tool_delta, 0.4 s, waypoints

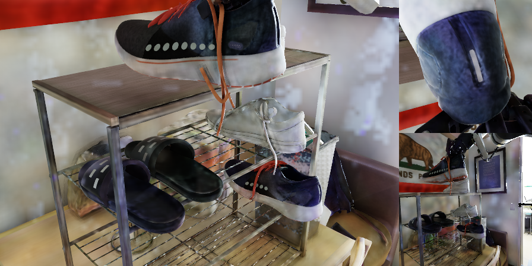R 13 54 533, -72 61 35, -59 -25 -77, 7. Camera 837, 0 40 92, 100 0 0

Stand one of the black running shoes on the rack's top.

R421503660511495508493
